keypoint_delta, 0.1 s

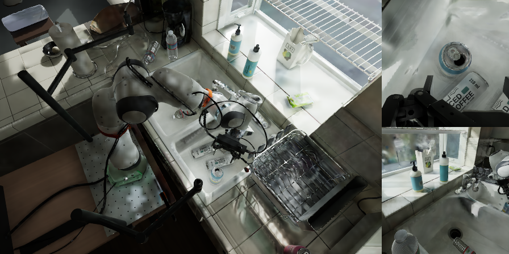R 159 1017 359, -23 87 -44, -89 0 46, 88. Camera 1013, 0 88 47, 100 0 0

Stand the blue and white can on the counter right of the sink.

R501508491503500499501500494
